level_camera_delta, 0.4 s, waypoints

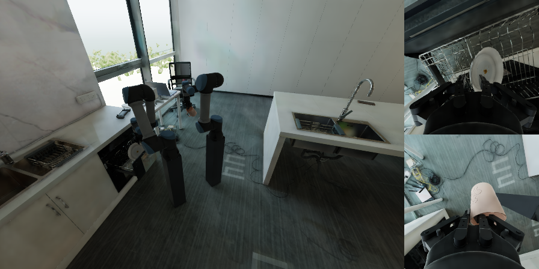R -165 778 1651, 3 100 4, 78 0 -62, 9. L -668 1044 1359, -4 100 8, -61 4 -79, 35. Camera 861, 0 57 82, 100 0 0

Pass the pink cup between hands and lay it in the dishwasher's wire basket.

R500500500500500500492 L534357514503506503501
